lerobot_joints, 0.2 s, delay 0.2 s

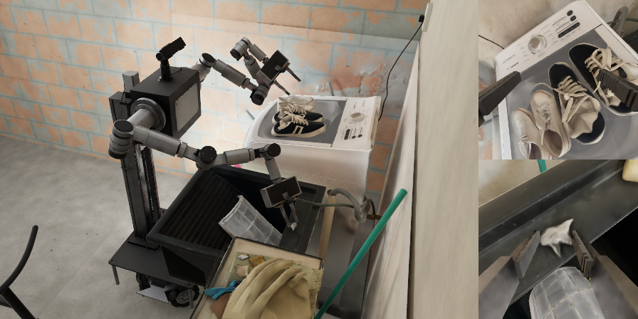R joints -21 103 28 -31 14 80 80, 636 -192 32, 50 -36 -79, -59 -81 0, 37. L joints -149 -81 118 -140 -17 142 -12, 473 378 367, 79 1 -62, -28 -88 -37, 92. Camera 870 -1474 1223, -28 78 -56, 94 34 0
{"right_j1.pos": -21.4, "right_j2.pos": 103.2, "right_j3.pos": 27.9, "right_j4.pos": -31.4, "right_j5.pos": 14.2, "right_j6.pos": 79.7, "right_j7.pos": 80.3, "right_grip.pos": 40, "left_j1.pos": -149.0, "left_j2.pos": -80.8, "left_j3.pos": 117.5, "left_j4.pos": -140.2, "left_j5.pos": -17.4, "left_j6.pos": 141.5, "left_j7.pos": -12.4, "left_grip.pos": 100}

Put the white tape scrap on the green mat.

{"right_j1.pos": -21.6, "right_j2.pos": 95.9, "right_j3.pos": 35.5, "right_j4.pos": -38.7, "right_j5.pos": 17.8, "right_j6.pos": 84.1, "right_j7.pos": 70.8, "right_grip.pos": 38, "left_j1.pos": -149.0, "left_j2.pos": -80.8, "left_j3.pos": 117.5, "left_j4.pos": -140.2, "left_j5.pos": -17.4, "left_j6.pos": 141.5, "left_j7.pos": -12.4, "left_grip.pos": 100}
